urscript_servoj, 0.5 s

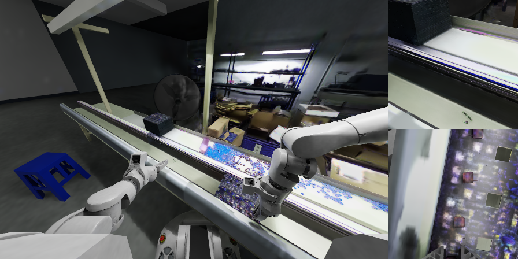R joints 57 -66 -157 -146 87 -60 -14, 110 -253 133, 0 0 -100, 92 -38 0, 11. L joints 110 0 -2 -162 -1 60 -1, 311 239 256, 89 0 -46, 0 -100 0, 118. Base. Camera -116 26 709, 86 0 -51, 0 -100 0
servoj([1.0014, -1.1576, -2.7319, -2.5400, 1.5266, -1.0393, -0.2489]) # right
rq_move(231) # right
servoj([1.9119, 0.0004, -0.0408, -2.8274, -0.0206, 1.0400, -0.0199]) # left
rq_move(3) # left
set_base([0.000, 0.000, 0.0000])

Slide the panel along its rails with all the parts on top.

servoj([1.1881, -1.2739, -2.8202, -2.5037, 1.4150, -1.1364, -0.0535]) # right
rq_move(229) # right
set_base([0.000, 0.000, -0.0006])
